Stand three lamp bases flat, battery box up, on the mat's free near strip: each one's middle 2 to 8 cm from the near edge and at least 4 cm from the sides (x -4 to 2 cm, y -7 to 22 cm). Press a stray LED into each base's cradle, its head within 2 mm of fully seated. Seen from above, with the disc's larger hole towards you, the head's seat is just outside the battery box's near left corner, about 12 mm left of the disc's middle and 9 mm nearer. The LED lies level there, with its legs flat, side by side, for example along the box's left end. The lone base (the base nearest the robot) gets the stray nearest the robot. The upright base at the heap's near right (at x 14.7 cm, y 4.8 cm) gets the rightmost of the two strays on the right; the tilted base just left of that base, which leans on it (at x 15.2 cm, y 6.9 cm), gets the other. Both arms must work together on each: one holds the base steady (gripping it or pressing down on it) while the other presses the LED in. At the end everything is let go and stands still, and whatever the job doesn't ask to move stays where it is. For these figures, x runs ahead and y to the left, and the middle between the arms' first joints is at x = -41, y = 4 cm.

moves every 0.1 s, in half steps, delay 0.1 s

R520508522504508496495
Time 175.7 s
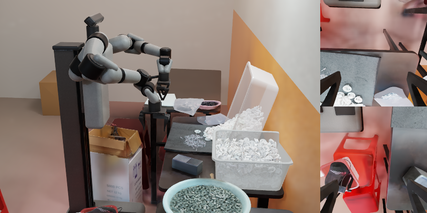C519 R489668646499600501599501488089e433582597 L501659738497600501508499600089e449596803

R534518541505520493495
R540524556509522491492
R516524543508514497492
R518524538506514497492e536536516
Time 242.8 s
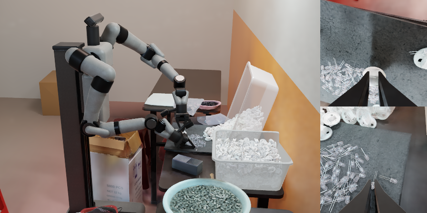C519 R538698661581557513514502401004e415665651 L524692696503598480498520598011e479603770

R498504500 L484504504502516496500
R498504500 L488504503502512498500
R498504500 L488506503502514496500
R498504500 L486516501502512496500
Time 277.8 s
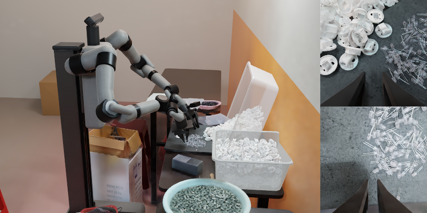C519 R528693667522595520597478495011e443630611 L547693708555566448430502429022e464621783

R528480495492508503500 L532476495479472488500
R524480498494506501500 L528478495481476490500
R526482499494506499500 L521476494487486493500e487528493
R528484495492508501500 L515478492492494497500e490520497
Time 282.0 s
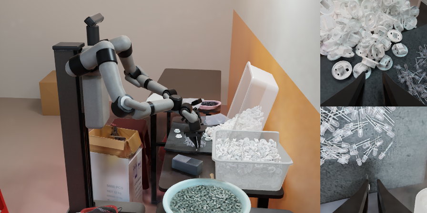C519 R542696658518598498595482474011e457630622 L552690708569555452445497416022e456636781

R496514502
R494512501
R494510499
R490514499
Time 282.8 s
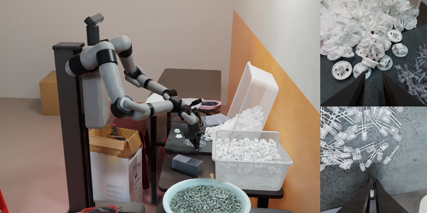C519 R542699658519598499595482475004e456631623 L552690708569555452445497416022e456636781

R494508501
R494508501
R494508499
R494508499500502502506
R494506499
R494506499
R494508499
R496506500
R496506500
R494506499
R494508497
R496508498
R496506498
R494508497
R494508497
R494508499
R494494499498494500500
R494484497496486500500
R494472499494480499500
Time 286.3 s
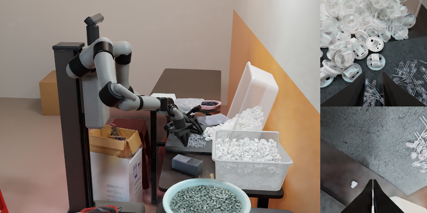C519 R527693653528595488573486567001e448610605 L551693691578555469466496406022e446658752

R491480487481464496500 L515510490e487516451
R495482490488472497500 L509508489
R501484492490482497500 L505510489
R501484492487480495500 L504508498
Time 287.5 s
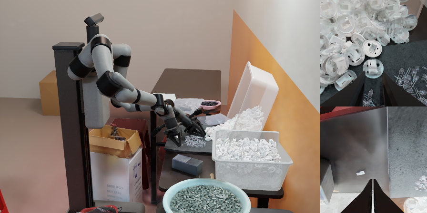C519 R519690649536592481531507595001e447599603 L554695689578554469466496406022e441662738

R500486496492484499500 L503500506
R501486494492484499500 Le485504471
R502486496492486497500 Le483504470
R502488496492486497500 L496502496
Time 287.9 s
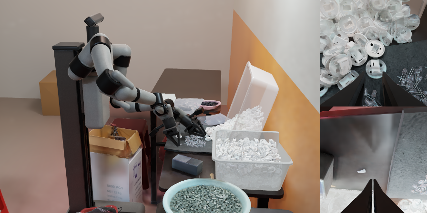C519 R518690648537591480521513597001e446597602 L555695690578555470466497406022e440662736

R500488496492486499500
R500486496492484499500
R500486496490484497500
R500488496492486497500 Le490502479
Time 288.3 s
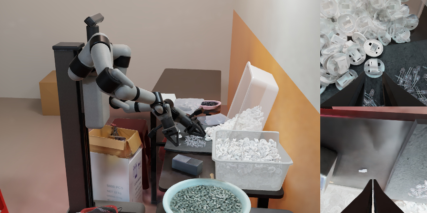C519 R516689647538590479511518598001e446595602 L555695689578555470466496406022e439662734

R502488498494490499500 Le490502479
R504488496494492499500
R508488497496494496500
R506490499
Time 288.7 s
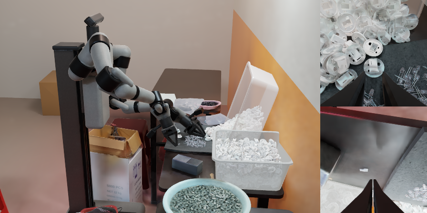C519 R515689647539589478505522597001e446594602 L554695689578555470466496406022e438663732

R506490501
R506490501
R506490501
R506490501
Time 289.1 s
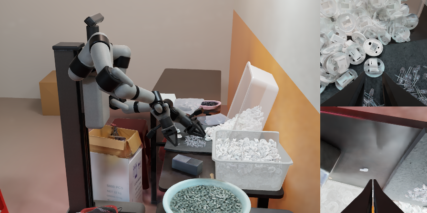C519 R515689647540589478505522597001e446594602 L554695689578555470466496406022e438663732

R506494501
R504496500
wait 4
L506500497
L512500497
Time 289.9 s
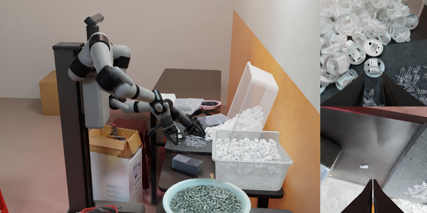C519 R516688647541589478504523597001e446594602 L555695689578555470466496406022e438662732

L512502495
L512500495
L512500495
L512500495
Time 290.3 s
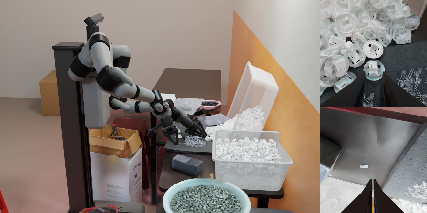C519 R516688647541589478504523597001e446594602 L556696689578555470467496406022e439662731

L512498495e507496485
L512500495e504496483
L512500495
L506504495
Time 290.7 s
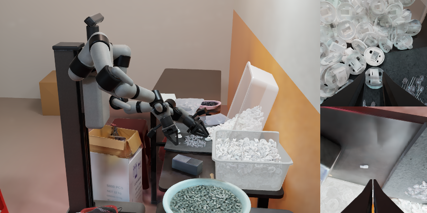C519 R516688647541589478504523597001e446594602 L558695688578555470467496406022e441661729

L504506498
L506504497
L504508498
L506508497
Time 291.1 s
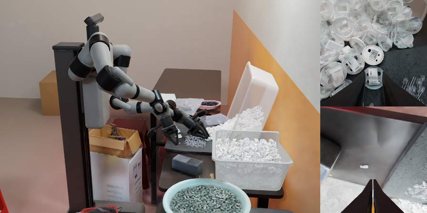C519 R516688647541589478504523597001e446594602 L559697688578555470467496406022e441661728

L504506498
L504502498500500498495
L502502500502498500495
L500502500502500500492
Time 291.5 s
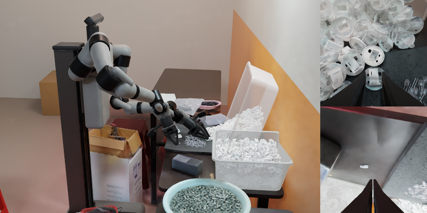C519 R516688647541589478504523597001e446594602 L559697688578555470467496406020e442661728

L500502498500500500492
L500502498500500500493
L500502498500500500495
L498504500500500500495
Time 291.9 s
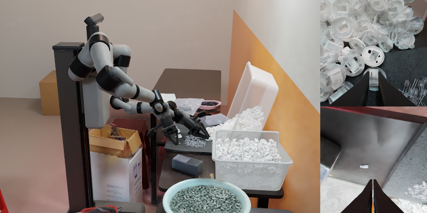C519 R516688647541589478504523597001e446594602 L559697687578555470467496406011e442661728

L498502500500500500495
L500500500500500500506
hold
hold
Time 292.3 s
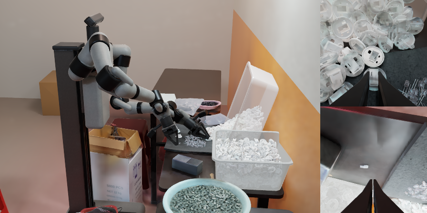C519 R516688647541589478504523597001e446594602 L560697687578555470467496406011e442661728

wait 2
L498488500
L496476498
L496466498
L497476494
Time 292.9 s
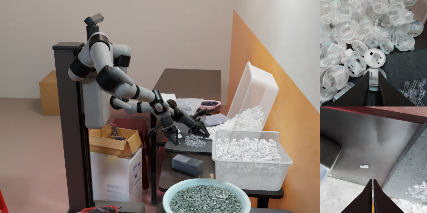C519 R516688647541589478504523597001e446594602 L559694688578555471467496406011e442661728

L488486497500504500500
L479486496502506502500
L473488493500508502500
L471494489500508502500
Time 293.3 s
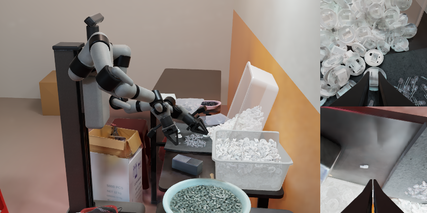C519 R516688647541589478504523597001e446594602 L557691688578555470466497406011e440662729

L467500489500510502500
L467500489500510502500
L467498491498508502500
L467498489498508502500
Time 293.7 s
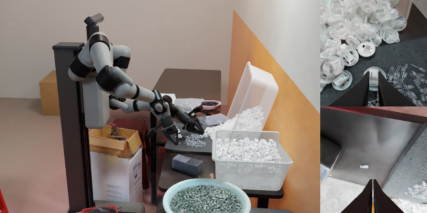C519 R516688647541589478504523597001e446594602 L552691687576556467461497408011e437663732

L467498487498510502500
L469500489500510502500
L469498489500508502500
L467498489498508502500
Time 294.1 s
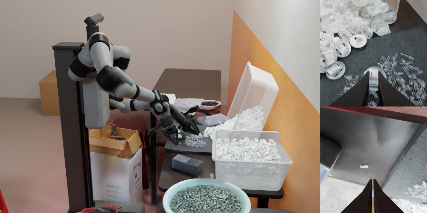C519 R516688647541589478504523597001e446594602 L546691685573557463457497410011e433664735

L467498489498510502500
L467500489500510502500
L467498487500510502500
L465496490498508502500
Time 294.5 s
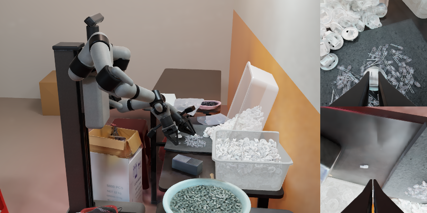C519 R516688647541589478504523597001e446594602 L540691684571558460453496412011e430664738

L465498492498508502500
L465500488498510502500
L467500489498510502500
L467498491498508500500
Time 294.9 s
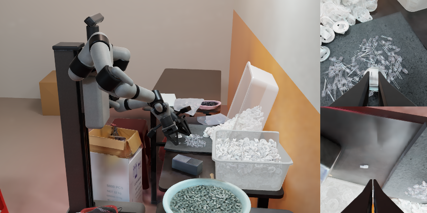C519 R516688647541589478504523597001e446594602 L534691683568559456449496414011e427664741

L465500492498508500500
L463502490498508502500
L467500489500508502500
L473496489498508500500
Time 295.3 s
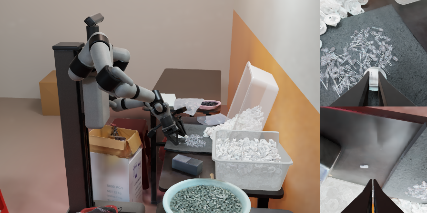C519 R516688647541589478504523597001e446594602 L528691682566559454445495416011e423664744

L473502495498506500500
L470506499498506500500
L468506497498506500500
L473504495
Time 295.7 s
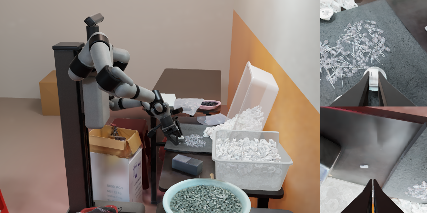C519 R516688647541589478504523597001e446594602 L523693682564560452443495418011e420664746

L479506494498504500500
L483508496
L490516497e497498514
L494524497e501498514
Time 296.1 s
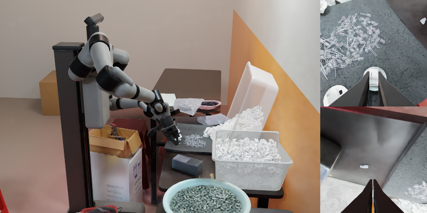C519 R516688647541589478504523597001e446594602 L519695682563559450442494419011e417664748

L498520500
L500506502502502500514
L500504502502502500510
L498502502500502502505
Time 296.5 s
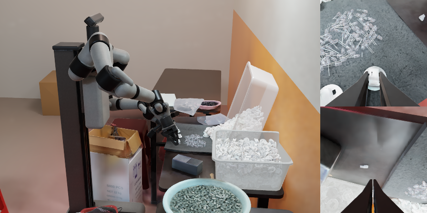C519 R516688647541589478504523597001e446594602 L519697681563559449441494420018e417664749

hold
hold
hold
L498492502508514503500
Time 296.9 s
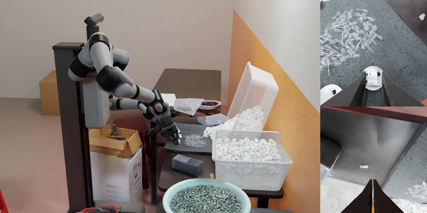C519 R516688647541589478504523597001e446594602 L519697681563559449440494420021e418663750

L498482502515526507500
L502480500511522505500
L501482492502512502500
L497490490504520504495
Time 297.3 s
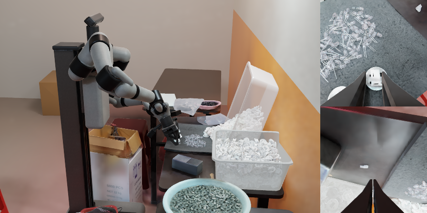C519 R516688647541589478504523597001e446594602 L520695683554565447432497427021e425662756

L495496490511534507495
R497502510492488503500 L506490495511540505492
R496502523484474504500 L506492497511540505493
R495502533480468504500 L500496496509542507494
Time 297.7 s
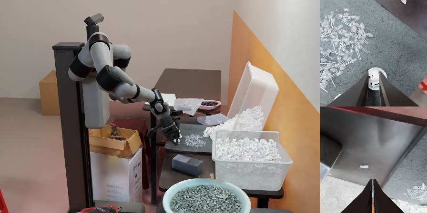C519 R516688648541588477499526597001e447594603 L519695682538571441418497444011e435657763

R497502532480468504500 L500496496505542508495
R499502528478470504500 L504494500502540504495
R499500526478470504500 L500496498500542504500
R499500530478470504500 L498498496498542504500
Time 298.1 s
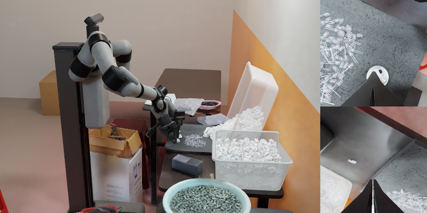C519 R515689654543587474476538589001e452595607 L519695682517575435405494469000e448649770

R501500528478470502500 L500496498496542502500
R501500530478470502500 L500496498494542503500
R499500530478470504500 L498498498492540503500
R499500530478470504500 L498498498490540503500
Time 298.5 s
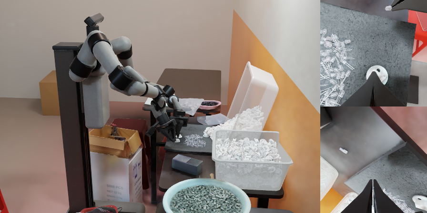C519 R514689659546584471457549576001e458596612 L520694682495572431400491498000e456642773

R499500530478470504500 L498496496486540503500
R499500530476470504500 L502494496484538502500
R501500530476472504500 L503490494482536500500
R504498520486482501500 L503492492488520501500
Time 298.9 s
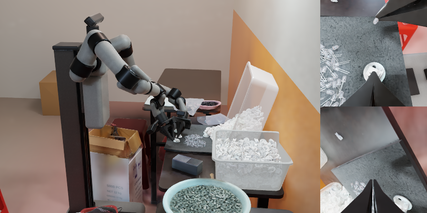C519 R513690665548582468441557557001e464597618 L519695683473566430404490527000e461640772

R502498520488484503500 L503492492486518501500
R498500518484480504500 L499492492482526502500
R498502520486482503500 L501494494486522499500
R498500520488484503500 L501490490486518499500
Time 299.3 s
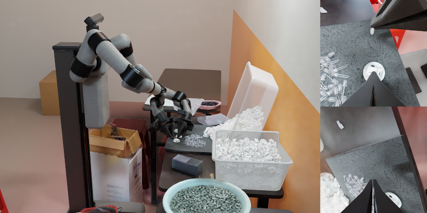C519 R512690669550580467432560543001e468597624 L519695684462559429409491542000e464640767

R503498514484484502500 L501490490482520500500e527490473
R502500518486486501500 L503494494488512501500e524484483
R500502520492490501500 L501494492
R500502516494492503500 L495492486
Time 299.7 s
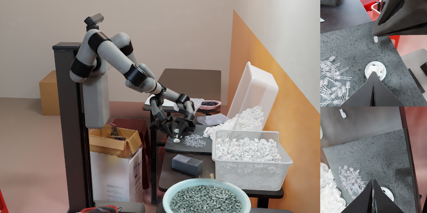C519 R513690672552578465428562531001e471598629 L520694684455553428413495550000e468638764

R499504512492492503500 L493496491
R499504512494492503500 L493498491e510486503
R497504512494494501500e510490523 L493498493e512482503
R497504508494494501500e510488523
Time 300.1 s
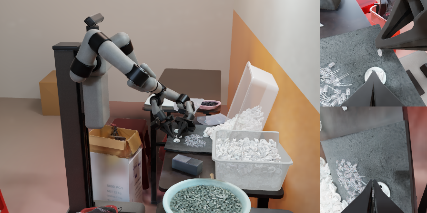C519 R513690674553577464425562524001e472599633 L519694682454552428415495552000e469637763

R499502510 L504498502
R501502514
R501504510
R501506510
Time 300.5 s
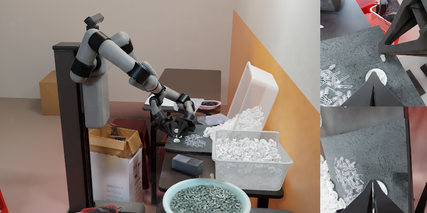C519 R513691675553576464425562521001e474597636 L519693682454552428414495552000e469636764

R499506512 Le511482505
R499506512e506494515 L498502498e510482503
R497508512e506496517
R497506512
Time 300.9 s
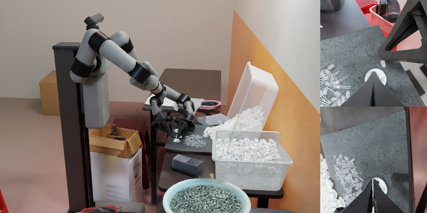C519 R513692677553576464425562521001e474598637 L519694682454552428415495552000e470635764

R501504510
R499502506
R498502504
R498502504
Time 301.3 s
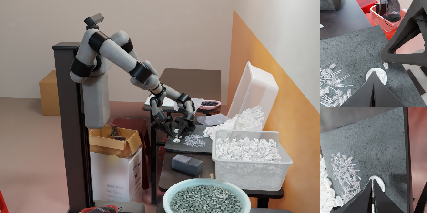C519 R513692678553576464425562521001e475598639 L519693682454552428414495552000e471634764

R498502504
R498502504 L496502498
hold
hold
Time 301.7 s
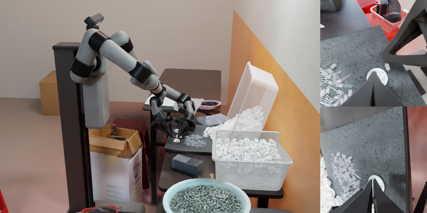C519 R513692678553577464425562521001e475598639 L519693682454552428414495551000e471634764

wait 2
R500500504499500494500 L496500498
R501498506497498488500 L492498497
R499498506497498486500 L489498495
R496498504497498490500 L491498495
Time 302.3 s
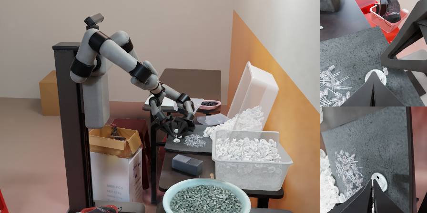C519 R514692679557573463428567521001e475598640 L518693681454552428414496552000e471634764

R498500504 L496502496
R498504502 L500506498
R498506500 L500510500
R498506500 L500514502e506494495
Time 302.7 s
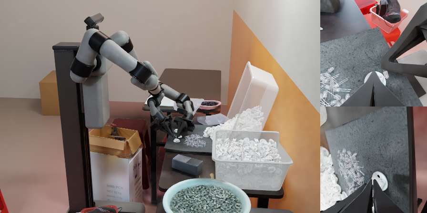C519 R513692680560571463430569520001e475598640 L518693681454552428414496551000e471634765

R500506498 L500512498e506494495
R500506498 L502506498
R498506498 L498506500
R498506498 L496510502
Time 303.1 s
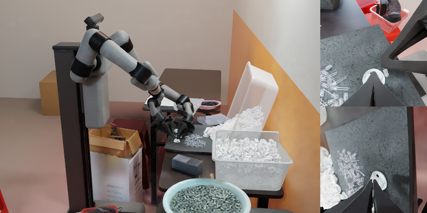C519 R514692680560571463430569520001e475599640 L518695681454552428414495551000e471633764

R496508500 L494512505
R496508500 L495512507
R496506500 L494512505
R498504500 L494510503
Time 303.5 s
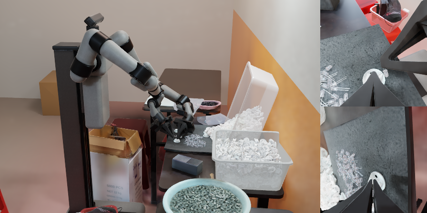C519 R514693680560571463430569520001e475599640 L518695681454552428414497552000e471633764

R498504500 L494510503
R498504500 L494510503
R498504500 L496510502
L496510502
L496510502
L496510504
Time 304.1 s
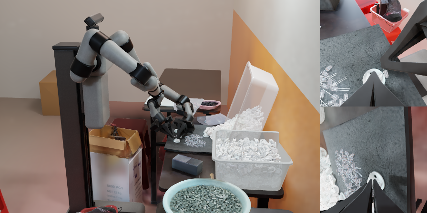C519 R513693680560571463430569520001e475599640 L518695681454552428414497552000e471634764

L497510506
L496510504
L496508504
L496510504
L496508504
R500502498 L496508504
R500504496 L496508502
R499504494 L496508502
R499504494 L496508502
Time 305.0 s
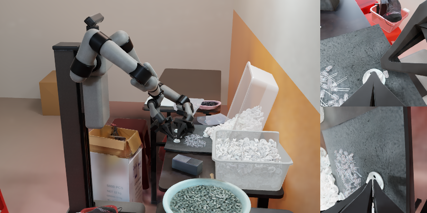C519 R513694680560571463430569519001e475600640 L518695681454552428414497552000e471634764

R502502496 L496508504
R500502498 L496508502
L496508502
L496508504
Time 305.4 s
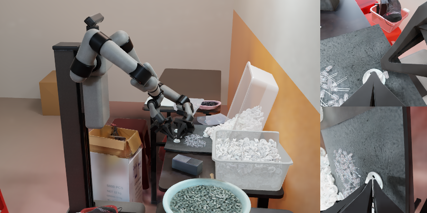C519 R513694680560571464430569519001e475600640 L518695681454552428414497552000e471634764

L496508504
L496508502
L496508502
L496508502
L496508502
L496508502
L496508504
L496508504
L496508502
R500502498 L496508502
R499502494 L496508502
R500504496 L496508502
R502506502 L496508504
R501508508 L496508504
R501508506 L496508502
